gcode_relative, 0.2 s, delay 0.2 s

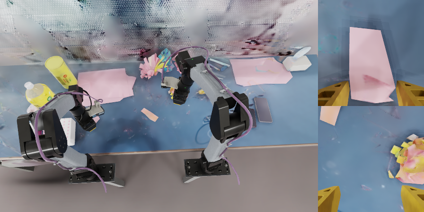R 324 -151 133, 5 20 -98, 96 -26 0, 62. L 241 310 23, -4 0 -100, -79 -61 3, 46. Camera -115 -34 851, 47 -3 -88, -5 -100 0

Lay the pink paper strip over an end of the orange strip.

T1 G91 G1 X0.0 Y0.0 Z0.0 A0.0 B0.0 C0.0 S62.0
T2 G91 G1 X-0.3 Y0.1 Z-1.0 A0.0 B0.2 C0.0 S36.3
